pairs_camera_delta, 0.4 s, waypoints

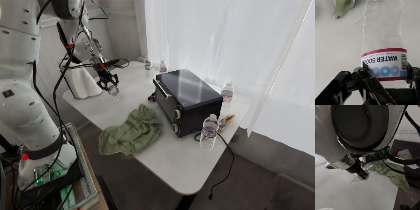R -287 -90 1001, 42 88 22, -76 47 -45, 52. Camera 635, -7 -78 -62

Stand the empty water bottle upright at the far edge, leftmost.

position x=+25 y=-88 z=+66 rotation rx=+17.6 ry=-1.8 rz=+16.6 grip=-40
